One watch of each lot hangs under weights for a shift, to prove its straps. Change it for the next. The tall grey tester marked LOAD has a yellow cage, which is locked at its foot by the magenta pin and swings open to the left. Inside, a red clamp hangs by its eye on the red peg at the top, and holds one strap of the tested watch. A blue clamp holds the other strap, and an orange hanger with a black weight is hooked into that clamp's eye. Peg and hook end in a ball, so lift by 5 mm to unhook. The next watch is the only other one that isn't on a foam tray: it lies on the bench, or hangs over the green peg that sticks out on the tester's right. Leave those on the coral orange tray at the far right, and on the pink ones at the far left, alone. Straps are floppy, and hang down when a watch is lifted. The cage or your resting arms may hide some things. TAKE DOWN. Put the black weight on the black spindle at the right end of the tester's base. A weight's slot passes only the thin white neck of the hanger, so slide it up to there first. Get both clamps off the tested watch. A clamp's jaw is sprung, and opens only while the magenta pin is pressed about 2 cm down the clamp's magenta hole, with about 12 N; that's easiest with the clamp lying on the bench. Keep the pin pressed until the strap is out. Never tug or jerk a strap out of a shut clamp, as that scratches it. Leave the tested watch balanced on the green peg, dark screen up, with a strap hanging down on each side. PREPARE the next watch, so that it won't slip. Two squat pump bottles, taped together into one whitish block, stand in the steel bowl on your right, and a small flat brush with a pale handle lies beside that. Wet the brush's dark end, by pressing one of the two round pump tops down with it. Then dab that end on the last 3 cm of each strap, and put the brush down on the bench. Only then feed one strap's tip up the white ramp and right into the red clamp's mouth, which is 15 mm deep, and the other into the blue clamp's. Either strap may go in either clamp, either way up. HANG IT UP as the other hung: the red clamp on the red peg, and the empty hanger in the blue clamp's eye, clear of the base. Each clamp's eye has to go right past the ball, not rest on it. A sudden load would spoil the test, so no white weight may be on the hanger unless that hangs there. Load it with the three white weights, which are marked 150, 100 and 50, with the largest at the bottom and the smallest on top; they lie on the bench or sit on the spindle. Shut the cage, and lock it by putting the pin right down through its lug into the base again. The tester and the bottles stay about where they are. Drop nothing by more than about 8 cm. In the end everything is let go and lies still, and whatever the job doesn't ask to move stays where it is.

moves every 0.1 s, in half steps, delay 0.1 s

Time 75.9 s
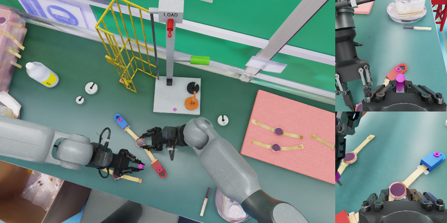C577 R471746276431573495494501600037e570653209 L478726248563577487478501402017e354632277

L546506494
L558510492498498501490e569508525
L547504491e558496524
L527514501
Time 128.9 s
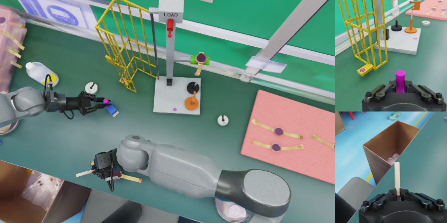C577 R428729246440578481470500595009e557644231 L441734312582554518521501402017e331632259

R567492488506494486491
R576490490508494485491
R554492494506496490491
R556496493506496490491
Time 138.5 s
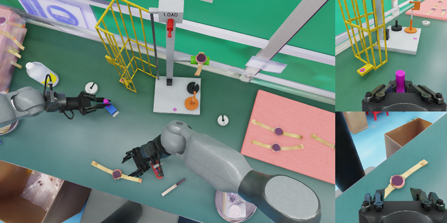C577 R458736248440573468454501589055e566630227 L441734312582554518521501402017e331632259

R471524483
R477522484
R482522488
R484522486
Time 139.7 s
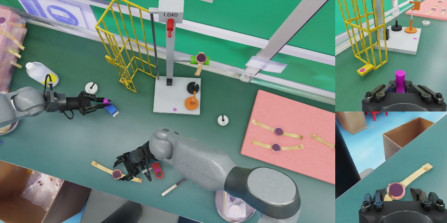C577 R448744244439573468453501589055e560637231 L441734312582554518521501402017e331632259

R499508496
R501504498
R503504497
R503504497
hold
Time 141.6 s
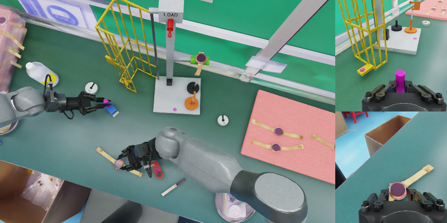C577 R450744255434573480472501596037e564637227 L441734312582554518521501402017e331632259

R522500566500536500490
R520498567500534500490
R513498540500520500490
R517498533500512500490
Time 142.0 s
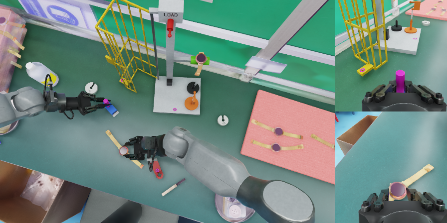C577 R454744267432573496495501600037e567638223 L441734312582554518521501402017e331632259

R523500537500512500490
R526502543502514499490
R515500525500508500490
R514500515
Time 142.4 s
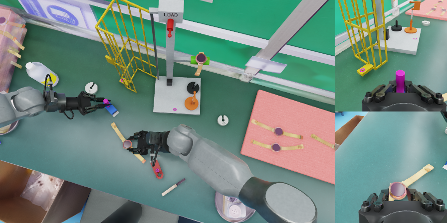C577 R458744274432573501503501600037e568638222 L441734312582554518521501402017e331632259

R517500516
R516500521
R513498517
R511496516
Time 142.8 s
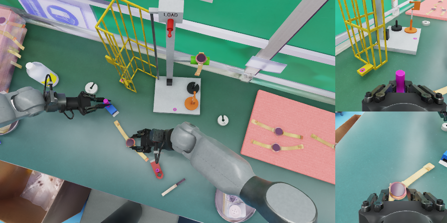C577 R460745275432573501503502600037e568638222 L441734312582554518521501402017e331632259

R508496512
R508496514
R508496512
R508496512
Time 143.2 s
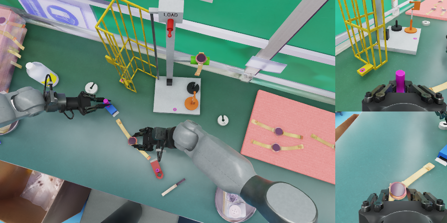C577 R463745277432573501503502600037e568638222 L441734312582554518521501402017e331632259

R505496509
R502496508
R500496506
R499496504
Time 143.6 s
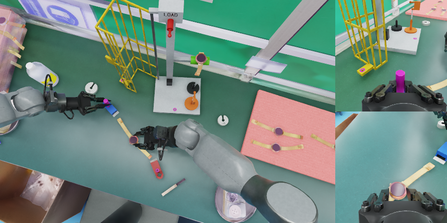C577 R464745278432573501503502600037e568638222 L441734312582554518521501402017e331632259

R497496505
R499496502
hold
hold
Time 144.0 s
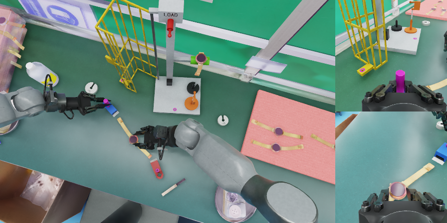C577 R463745279432573501504502600037e568637222 L441734312582554518521501402017e331632259

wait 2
R500498508500496500490 L495508497
R500498516502492499490 L492516492499500496490
R501500518 L492516494
R500500515502494499490 L490520492
R501500512500492500490 L488524493
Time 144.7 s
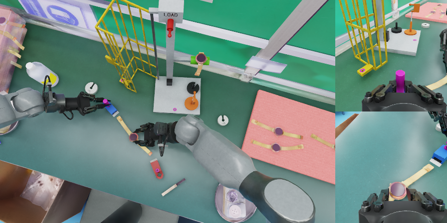C577 R463744281431573499500501600037e566637224 L441734312584551518520501402017e331633258

R500500516500492500490 L487528491
R499500511 L487526491
R499502504 L487528489
L487530489
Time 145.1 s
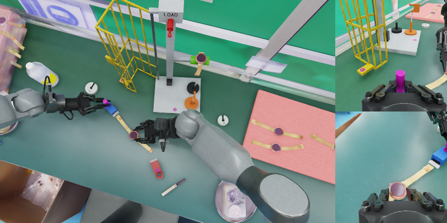C577 R464744283431573496496501600037e564637226 L441735313584550518521501402017e332634259

L487532489
L484534488497500505490
L484534488497500505490
L484530488498500507490
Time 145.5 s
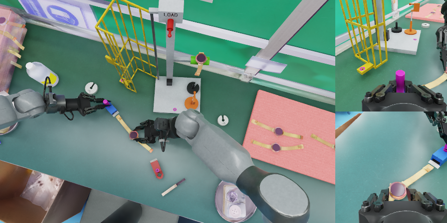C577 R464744283431573496496501600037e564637226 L440736312585550519520502402017e332634259

L484528488498500507490
L484528488496500507490
L484528488496500507490
L484528488496500507490
L484528488495500505490
L484528488495500505490
L484528488496500507490
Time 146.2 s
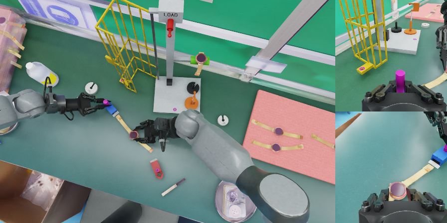C577 R463744283431573496495501600037e564637226 L441736312585550518520502402017e332634259

L484528488498498507490
L484528488498498507490
L486528487495500505490
R497500503 L486528487495500505490
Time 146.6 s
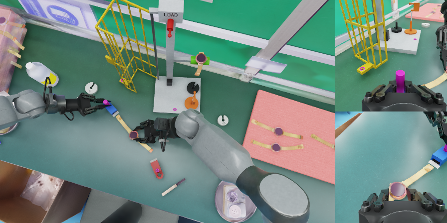C577 R463744283431573496495501600037e564637227 L441736312585550519520502402017e332634259

R494500508 L484528488496500507490
R492498508 L484528488496500507490
R492498508 L484528488496500507490
R492498508 L484528488495500505490
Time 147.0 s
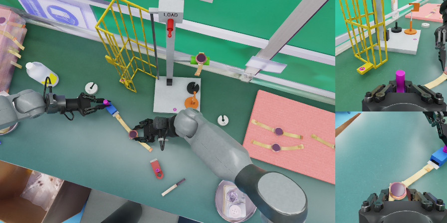C577 R463744284432573496495501600037e563638227 L441736312585550519520502402017e332634259

R492498508 L484528488495500505490
R492498508 L484528488496500507490
R490500509 L484528488496498507490
R492500508 L484528488496498507490
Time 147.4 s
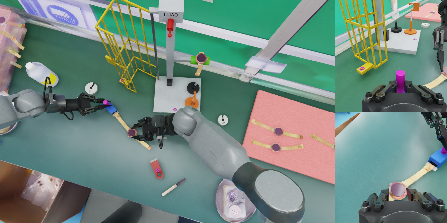C577 R461744286432573496495501600037e562638229 L441736312585550518520502402017e332634259

R492498508 L486528487498500507490
R492498508 L484528488497500505490
R490498509 L484528488495500505490
R490500509 L484528488496500507490
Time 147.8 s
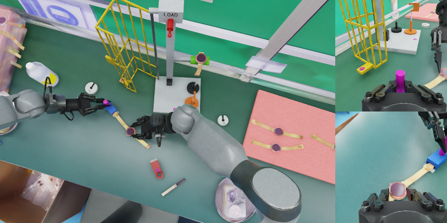C577 R460744287432573496495501600037e561638230 L441736312585550519520502402017e332634259

R492500508 L484528488496500507490
R491498506 L484528488496500507490
R492498508 L484528488496500507490
R490498509 L484528488496500507490
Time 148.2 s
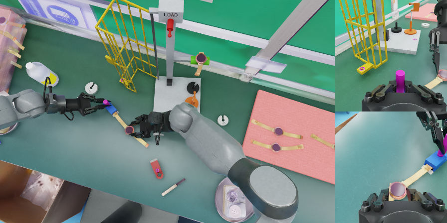C577 R459744288432573496495501600037e560639231 L441736312585550519520502402017e332634259

R492498508 L484528488496500507490
R492496508 L484528488495500505490
R500500500500500500490 L484528488495500505490
L484528488496500507490
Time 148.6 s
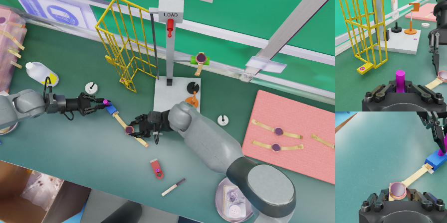C577 R458745288432573495495502600037e559639232 L440736313585550518520502402017e332634259

L486528487496500507490
L486528487496500507490
L489516489498500507490
L492506492497500505490
L496496495497500505490
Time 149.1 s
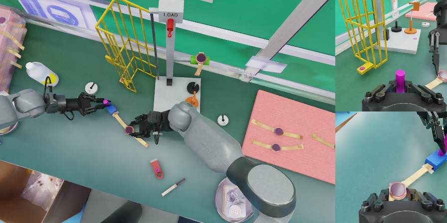C577 R458745288432573495495502600037e559639232 L441736313584551518520502402017e332634259

L501492498497500505490
L502480499
L504468501
L516464475500504500490
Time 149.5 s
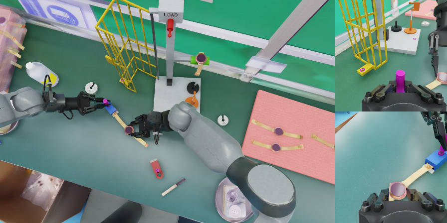C577 R458745288432573495495501600037e559639232 L440733312583553518520501402017e331632258

L525466448499506498490
L523476446499506498490e484500479
L522490444500508500490e487506483
L526496437500510500490
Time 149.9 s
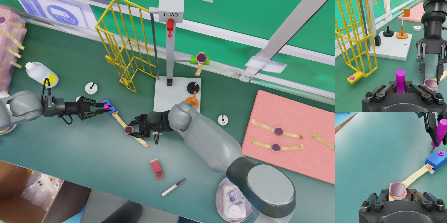C577 R458745288432573495495501600037e559639232 L444728304583553515517501401017e328630255

L531496425498510499490
L521498447498506499490
R508500498500508500490 L518500445498508501490
R517500495500514500490 L522500436500510500490
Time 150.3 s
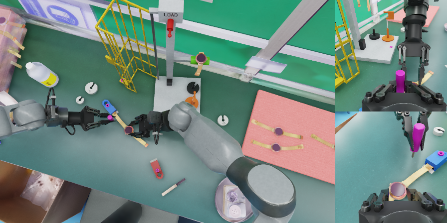C577 R458745289432573496496501600037e560639231 L448727293584553510511501401017e327631253

R522500488500516500490 L529498424499510498490
R516502489498512501490 L520500445498506501490
R515500486498512501490 L518500445498508501490e495512489
R518500489500514500490 L522498438500508500490e495516489
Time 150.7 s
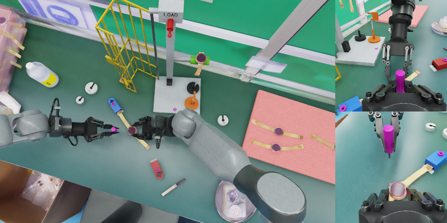C577 R462745288432573503506501600037e564639227 L452727281584553505505501400017e326631253

R519500486501516502490 L528498426499510498490
R516502489499512502490 L521496447499508498490
R515502486498512501490 L521498447500506500490
R518500489500516500490 L524498435500508500490
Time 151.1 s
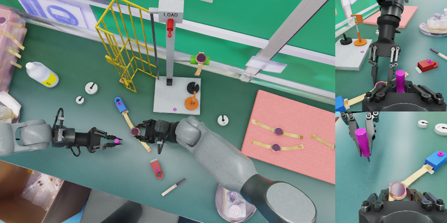C577 R465745287433573510516501599037e568638221 L456727271585553501501501400017e326633251

R517500485498516501490 L528496422498512499490
R515502488498512501490 L520498445498508499490
R512500491501508502490 L518498454498506501490
R510500491500508500490 L515500457500506500490
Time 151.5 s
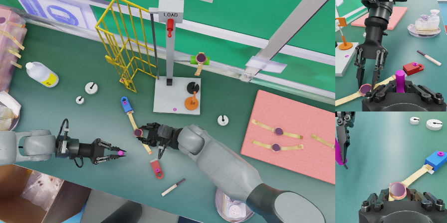C577 R468745286434573517525501597037e571638216 L460727259585553496495501400017e327635252

R510500491498508501490 L515498457499506498490e501516496
R506500492499506502490 L511500466e500516494
R507502494500506500490 L512498474500504500490
R505502495 L509496479
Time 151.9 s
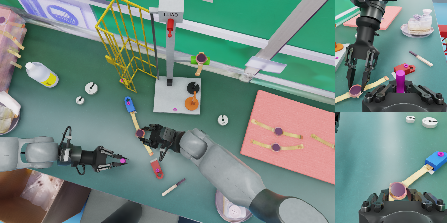C577 R470745285435573520530501595037e573638213 L462727252584553494492501400017e327637252

R502500493500504500490 L510496483
R503500495 L508498483
R502500493 L506500484498504499490
R503500495498502501490 L504500484
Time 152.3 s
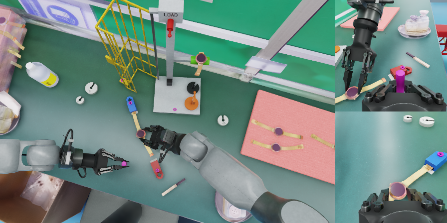C577 R471744285435573522533500595037e574638212 L464726250584553493491501400017e328638252

R501500496498504501490 L505502488
R501500496 L505502488
R500502494 L503500489
R499502496 L500500494
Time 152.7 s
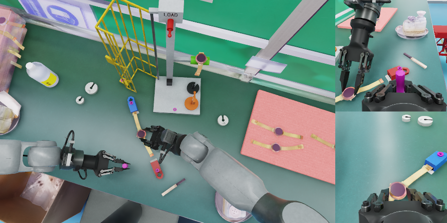C577 R472744284436573523534501594037e574638211 L464726248585553492490500401017e328638253

L501500496
L501500496
L501500496
hold
hold
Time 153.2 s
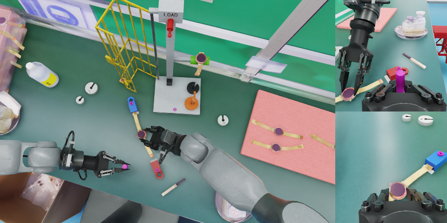C577 R472745284436573522534501594037e574638211 L464726247585553491490500401017e329639253

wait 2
R502500493 L530502496
R505500486 L560504492
R506500486 L556500493
R504502493 L553502498
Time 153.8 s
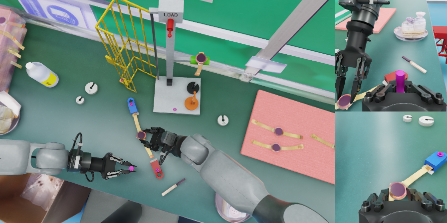C577 R472744283435573523534501594037e575638210 L472727246585553491489500401017e333642257

R503502497 L562506500
L557500497e538540519
L546502500e531536508
L542504501
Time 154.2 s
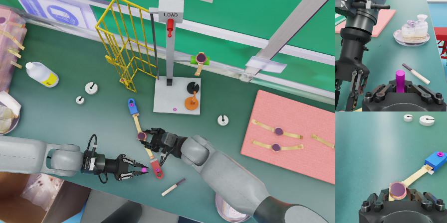C577 R472744282435573523534501594037e575638209 L482727245585553491489500401017e341648262

L539502500502500499490
L529502500
L523502500
L517500502
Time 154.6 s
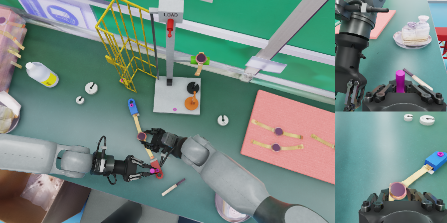C577 R472744282436573522534501594037e575638209 L490728244584553491489501401017e347653264

L511504503
L509508504
L509510504
L509508504
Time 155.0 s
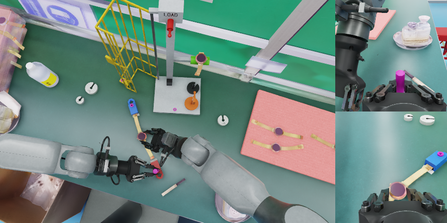C577 R472744282436573522534501594037e575638209 L492729244584553491489501401017e350655265

L509506504
L509506504
L507504502
L503502503
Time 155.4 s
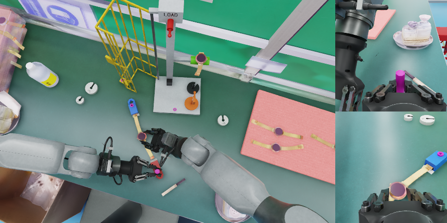C577 R472744282436573522534501594037e575638209 L494730244584553491489501401017e351656266

L501502504
L501500504
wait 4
L501502502
L501504504
L501512502
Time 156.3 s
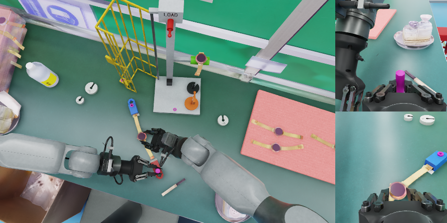C577 R472744282436573522534501594037e575638209 L494730244584553492489501401017e352657266

L500520500
L498524499
L494526500
L489522499
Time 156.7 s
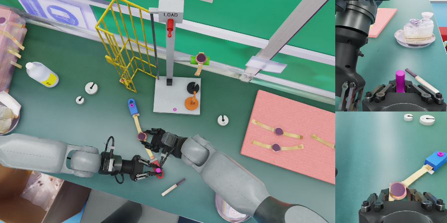C577 R472744282436573522534501594037e575638209 L495733245585553492490501401017e352658266

L485518500
L485516498
L485522498
L485528500
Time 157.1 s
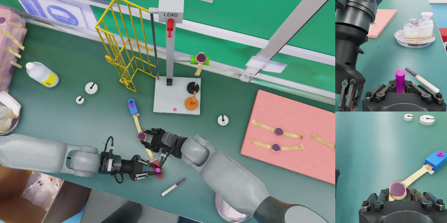C577 R472744282436573522534501594037e575638209 L494734245586551492489502401017e352658265

L484532500
L483528498
L483530498500500506490
L481534499500500506490
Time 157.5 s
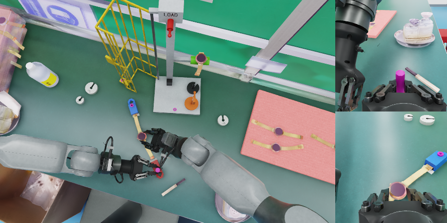C577 R472744282436573522534501594037e575638209 L494735245586550491489502401017e352658265

L481538499500500506490
L480538501500500506490
L480534501500500506490
L482530501500500508490
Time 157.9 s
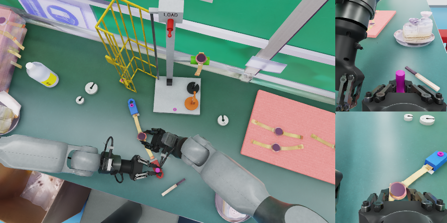C577 R472744282436573522534501594037e575638209 L494736245587549491489502401017e352659265

L482530501500500508490
L482530501500500508490e494506491
L482530501500500508490e494506491
L482530501498498509490
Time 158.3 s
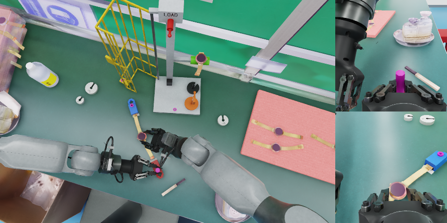C577 R472744282436573522534501594037e575638209 L494736245586549490488502401017e352659264

L482530501500498508490
L482530501500498508490
R501500496 L479530499500500508490
R504500493 L479530499500500508490
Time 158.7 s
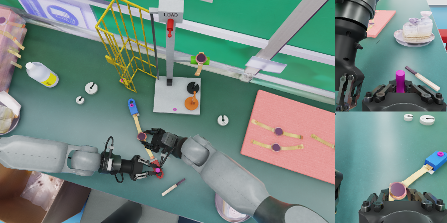C577 R472744282436573522534501594037e575638209 L494736245586549491488502401017e352660264

R506500490 L482530501500500508490
R502500493 L482530501500500508490
R502500491 L480530501500498508490
R502500491 L480530501500498508490
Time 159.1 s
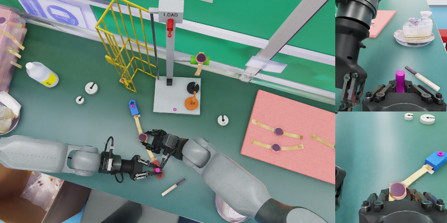C577 R473744281436573523534501594037e576637208 L494736245586549491488502401017e352660264

R503500489 L481530499500500508490
R502500491 L481530499500500508490
R502500491 L480530501500500508490
R503500489 L480530501498500509490
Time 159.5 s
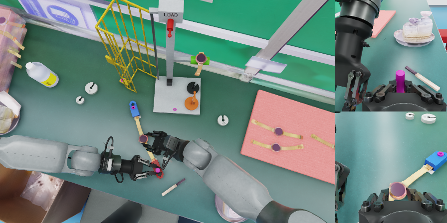C577 R474744279436573523534501594037e576637207 L494736245586549491488502401017e352660264

R505500488 L480530501498500509490
R502500491 L480530501500498508490
R502500491 L482530501500498508490
R501500489 L481530499500500508490
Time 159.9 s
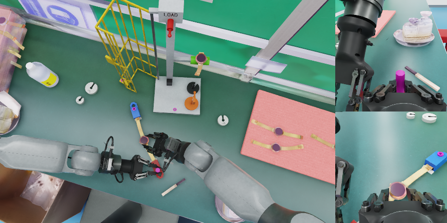C577 R475744278436573523534501594037e577637206 L494736245586550491488501401017e352660264

R503500489 L479530499500500506490
R502500491 L480530501500498506490
R502500491 L480530501500498508490
R503500489 L481530499500500508490
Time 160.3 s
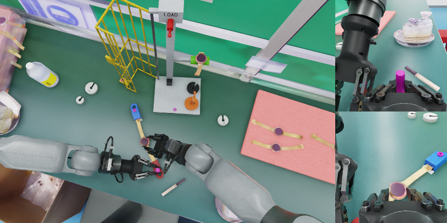C577 R475744276436573523534501594037e578636204 L494736245587549491488502401017e352660264

R503500489 L481530499500500508490
R502502491 L480530501500500508490
R502504491 L480530501500500508490
R502504491 L482530501500500508490
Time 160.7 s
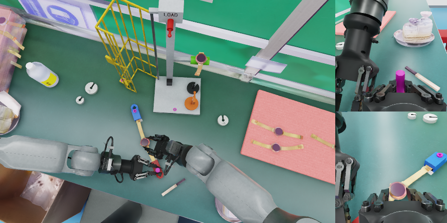C577 R476744276435573523535501594037e578636203 L494736245587549491488502401017e352660264

R502504491 L482530501500498508490
R500506492 L480530501500498508490
R500506492 L479530499500500508490
R500506494 L481530499500500508490
R500506494 L482530501500500508490
R500500500 L480530501498500509490
L480530501498500509490
L480530501500498508490
L480530501500498508490
L481530499500498508490
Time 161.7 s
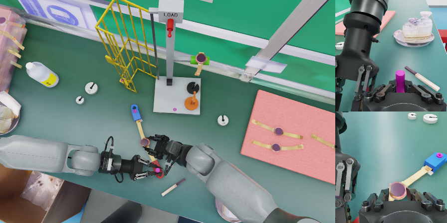C577 R476743276435573523534501594037e578636203 L494736245586549490488501401017e352660264

L479530499500500508490
L480530501500500508490
L480530501500500508490
L484518500500500508490
L487508499500500508490
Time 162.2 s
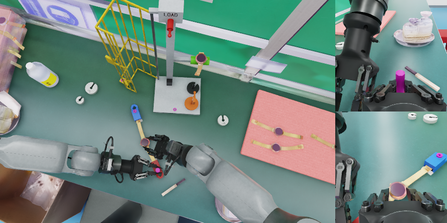C577 R476743275435573523534501594037e578636203 L494736245586549491488502401017e352660264

L492500500500498506490
L496496499
R500504500 L498484499
R499506502 L502472499
